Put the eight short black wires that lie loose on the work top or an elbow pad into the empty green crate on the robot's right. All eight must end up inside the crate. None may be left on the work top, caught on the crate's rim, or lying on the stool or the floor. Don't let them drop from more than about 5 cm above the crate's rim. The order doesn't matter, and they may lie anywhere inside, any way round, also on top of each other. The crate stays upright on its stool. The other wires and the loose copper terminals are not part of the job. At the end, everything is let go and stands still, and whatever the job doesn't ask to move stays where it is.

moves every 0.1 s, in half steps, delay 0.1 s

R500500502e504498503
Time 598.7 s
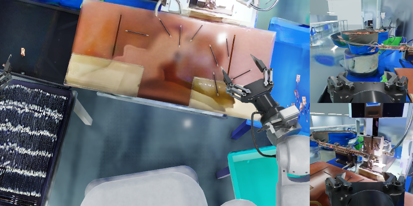C575 R555747347461526588591500541088e588759196 L392748354511527596599501488089e381756196

R501500506501498494500e513494506
R500502514504496488500e526488512
R499502520505494483500e539482520
R498504526506492477500e550474528
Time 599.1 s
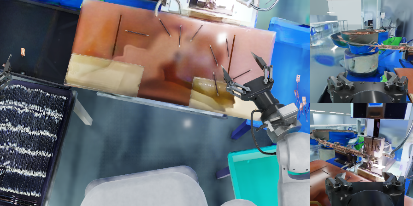C575 R555747350460527588590492543088e593756199 L392748354511527596599501488089e381756196

R495502532511490471500e561466536
R492502537512486465500e568456543
R488504539512484461500e575446552
R485502544515482458500e575438561
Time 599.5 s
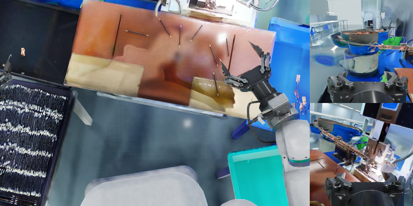C575 R554746356459528587583471548088e604749206 L392748354511527596599501488089e381756196

R477504543515478456500e574428568
R471504542518474452500e573416576
R463506541518470448500e568406584
R458514538518468448500e557398590
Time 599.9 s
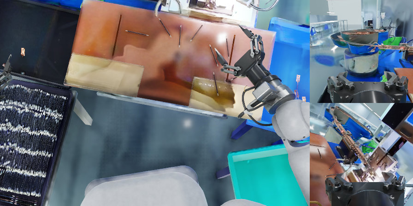C575 R548745365455531583558439554088e619733220 L392748354511527596599501488089e381756196

R454516533519464446500e546390594
R449522526519460444500e535384599
R448528520519458444500e521378600
R449536512517454444500e506374600
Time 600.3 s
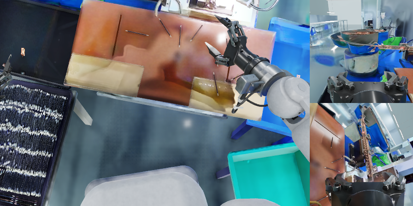C575 R536748372445540574507415552088e627707242 L392748354511527596599501488089e381756196

R455544505515452444500e490372600
R462552500513452443500e474376599
R477554494509450443500e459376593
R485554490507450444500e445380589
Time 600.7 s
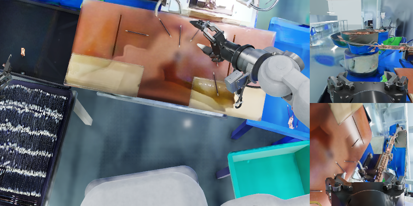C575 R526757372441557557455418535088e623681262 L392748354511527596599501488089e381756196

R500558488505452444500e435386581
R513558484503452444500e423394575
R525550486501454445500e417404566
R536544488498458447500e412414557
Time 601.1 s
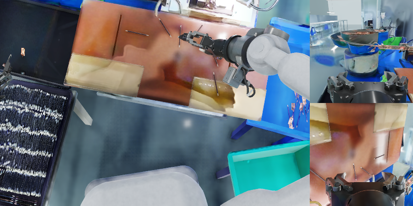C575 R526767369449576541421440513088e611661276 L392748354511527596599501488089e381756196

R544536493498462451500e409424550
R550528494495466453500e410434542
R553520496495470455500e413444535
R550508502496474459500e419452528
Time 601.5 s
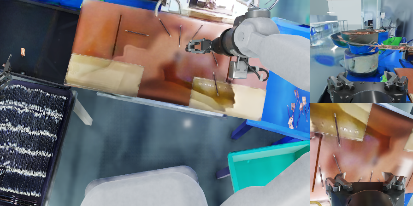C575 R534773366470591527405471490088e593646286 L392748354511527596599501488089e381756196

R550504504495478465500e426462521
R544498505497482469500e437470516
R538496506498486475500e450478510
R526496504499490482500e464486509
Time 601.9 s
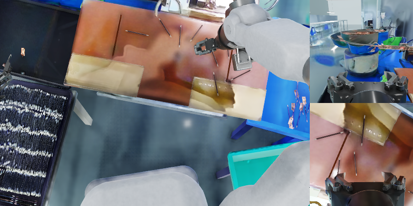C575 R543774366490597521404496474088e578638291 L392748354511527596599501488089e381756196

R517498505500496490500e479492505
R508500501e491498503
R506502499
R504502499
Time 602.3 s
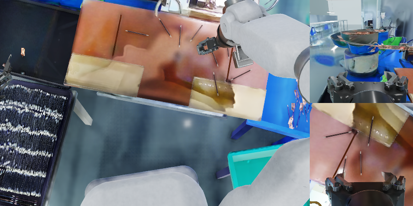C575 R545773367494598521404500472088e575636291 L392748354511527596599501488089e381756196

hold
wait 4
R502520498500500500460
R505536497500498500460
R507540495498498500460
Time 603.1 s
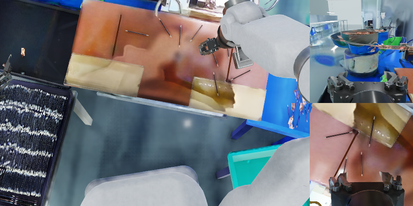C575 R546777367494598521404501471058e574637293 L392748354511527596599501488089e381756196

R505530497500500500469e481506517
R502522500500500500480e478500513
R500518498500500500491
R500516500
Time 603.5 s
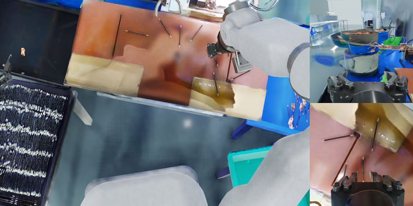C575 R546782366494598520404500471027e572639296 L392748354511527596599501488089e381756196

R500514500
R500514500
R500510500e485500508
R500506502e483498507
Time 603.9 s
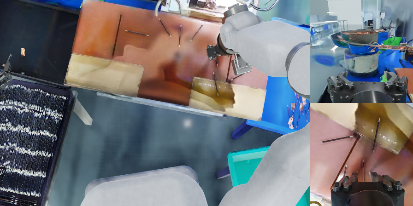C575 R547785366494598520404500471027e572641297 L392748354511527596599501488089e381756196

R500506502
R498508502
R498508500
R498508498
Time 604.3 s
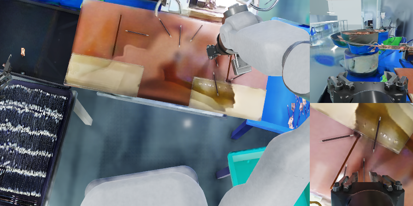C575 R547785367494598521404501471027e570640298 L392748354511527596599501488089e381756196

R499508496
R499508496
R499508496
R499508496
R499508496
R499508496
R499508496
R499508496
R499508496
R499508496
R499508496
R499506496498500500486
R499504496498500500486
R497504495498500500478
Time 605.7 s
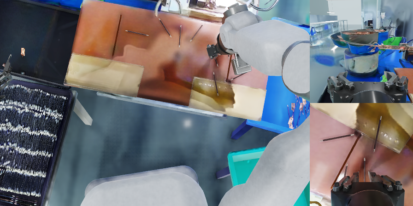C575 R547785367495598521404501471015e570640298 L392748354511527596599501488089e381756196

R497502495500500502485
R496500497500500502494
hold
hold
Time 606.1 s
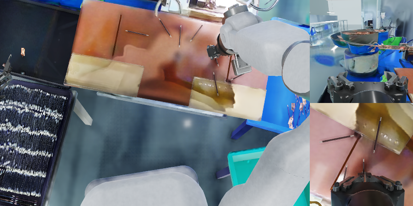C575 R547786366494598520404501471004e570640298 L392748354511527596599501488089e381756196

hold
R498486500
R498474500
R509448483
R520430463e504446438
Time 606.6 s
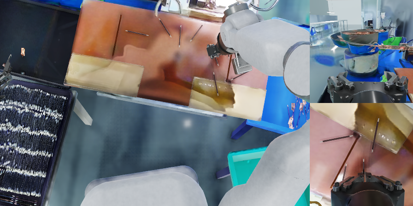C575 R547780365494598520404500471004e570637295 L392748354511527596599501488089e381756196

R514454474e499462457
R507486491
R503502496
hold
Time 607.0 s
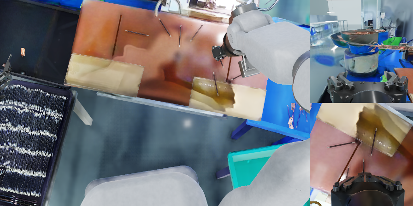C575 R549775361494598520404500471004e571632288 L392748354511527596599501488089e381756196

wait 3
R514498476498504500497
R526496449496510499497
R531498432494512499497
R529498430494510501497
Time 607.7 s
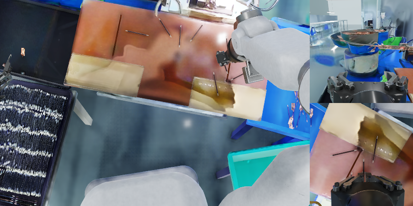C575 R552774355496598519403500475004e572630285 L392748354511527596599501488089e381756196

R529498432494510501497
R531498432494512499497e495476465
R529498432494512501497e491476464
R531496430494512501497
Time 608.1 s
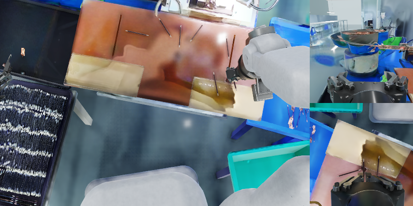C575 R560774340497599515401499484004e574626276 L392748354511527596599501488089e381756196

R531496432494512499497
R529498432494510499497
R529498432494510501497
R529502432494512501497
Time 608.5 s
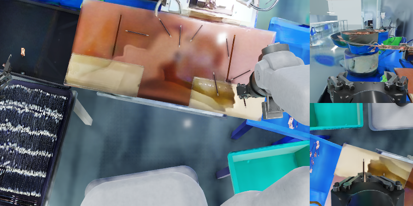C575 R566773326498599511400499491004e575622269 L392748354511527596599501488089e381756196

R529504432494512501497e495486469
R529506434494510499497e492486472
R531512434494510499497
R529518434494512499497
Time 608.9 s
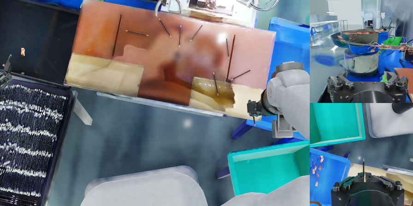C575 R573774313499600507400499499004e576621263 L392748354511527596599501488089e381756196

R528522436494512501497
R526530439494510501497
R524538441494512501497
R524540441494512499497
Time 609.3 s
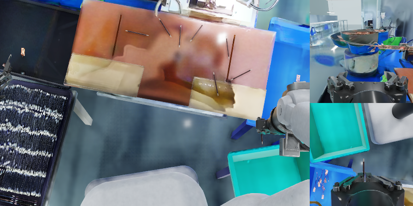C575 R579780301499600503400499508004e580622262 L392748354511527596599501488089e381756196

R523548447494510499497
R520556451492510501497
R518558452492512501497
R518560462494512499497
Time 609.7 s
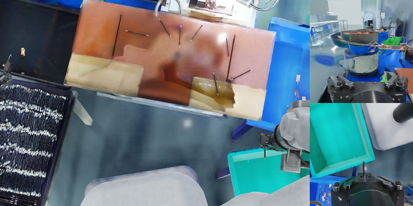C575 R583791291499600499401499515004e587628268 L392748354511527596599501488089e381756196

R515564468494510499497
R513566470494510501497
R512566476494512501497
R514568478494512499497
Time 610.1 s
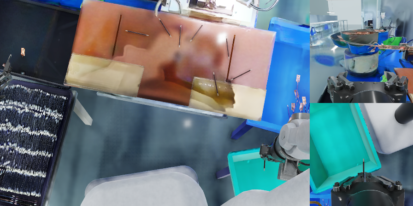C575 R586804285499600495403500523004e596640275 L392748354511527596599501488089e381756196

R511568480494512499497
R509568479494510501497
R511570481494510499497
R513570482494510499497
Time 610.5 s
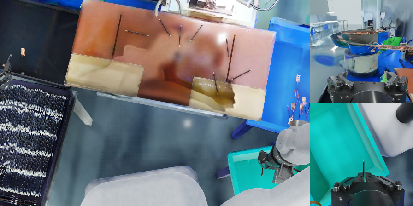C575 R587816281499600492404501529004e604652279 L392748354511527596599501488089e381756196

R511566481494512501497
R513558484496510499497
R510548487496508499497
R508540489498506500497
